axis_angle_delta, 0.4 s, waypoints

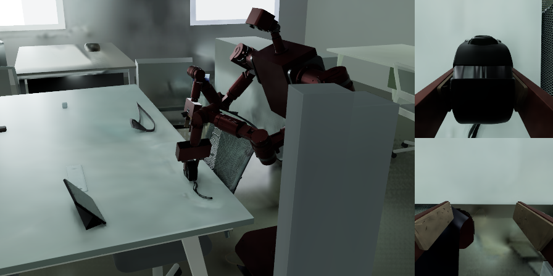R 322 -421 103, 21 0 -98, -1 -100 0, 74. L 444 -16 64, 0 -41 -91, -100 -1 0, 44. Camera 978 1677 844, -32 -88 -34, -94 34 0

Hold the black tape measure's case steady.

left position: -0.2 -0.6 -0.2; rotation: -0.53 0.05 -0.85 0.3; gripper: 3.0
